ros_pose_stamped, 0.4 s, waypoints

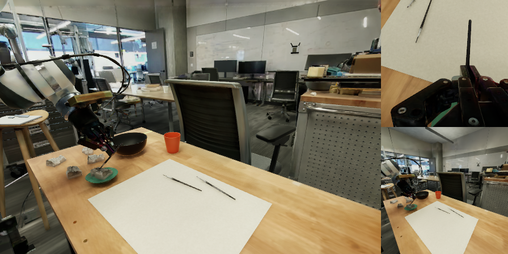R 480 106 125, 23 -66 -71, -95 -33 0, 4. Camera 240 -468 387, 70 64 -31, 67 -74 -2
pose: {position: {x: 0.4795, y: 0.1056, z: 0.1254}, orientation: {x: 0.753, y: -0.537, z: 0.310, w: 0.220}}
gripper: {position: 0.0038}

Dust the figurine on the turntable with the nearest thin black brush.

pose: {position: {x: 0.4803, y: 0.0895, z: 0.1273}, orientation: {x: 0.748, y: -0.542, z: 0.311, w: 0.223}}
gripper: {position: 0.0003}
